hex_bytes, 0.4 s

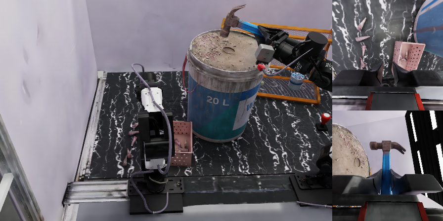R 294 506 982, -77 -22 61, 23 -97 -6, 25. L -34 888 955, 10 87 48, 99 -14 5, 31. Camera 997, 0 65 76, 100 0 0

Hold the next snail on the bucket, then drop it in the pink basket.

800800800800800800FFF9593D1A8E631753B35A76
